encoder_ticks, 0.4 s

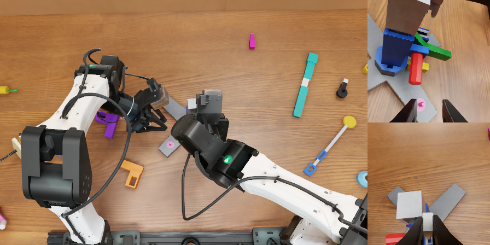R joints 52 84 55 -21 36 42, 311 -17 180, 80 7 -60, 2 -100 -9, 9. L joints -6 109 76 -66 51 72, 300 85 131, -19 -76 -62, -92 -9 39, 25. Camera 21 36 913, 34 -1 -94, -2 -100 0
2636,3004,2670,1811,2453,2523,9,1980,3287,2915,1293,2626,2869,25

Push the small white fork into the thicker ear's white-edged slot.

2671,3019,2588,1949,2527,2456,0,1980,3287,2915,1293,2626,2869,24
